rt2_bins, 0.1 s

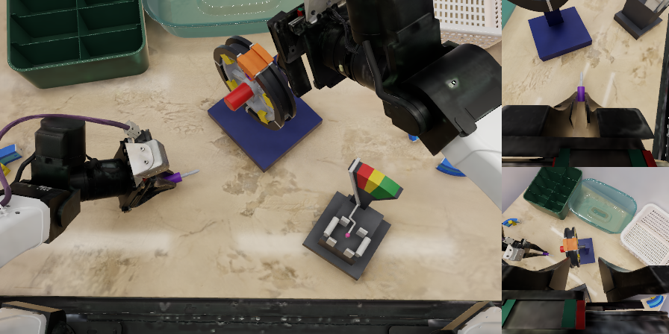R 355 -56 290, 67 48 -56, 59 -81 2, 62. L 259 143 47, 30 -83 -48, -94 -33 -1, 14. Camera -2 -2 848, 33 1 -94, 1 -100 -1

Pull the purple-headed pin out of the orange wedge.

0 128 128 128 128 128 128 70 128 128 128 128 128 128 255
